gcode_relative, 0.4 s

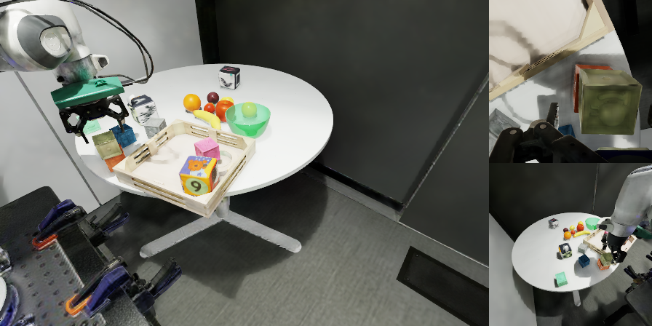R 371 240 105, 0 0 -100, -97 26 0, 84. Camera 207 -418 487, 56 51 -66, 66 -75 -2

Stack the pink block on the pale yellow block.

G91 G1 X59.6 Y-62.8 Z37.8 A0.0 B-0.1 C1.4 S83.8
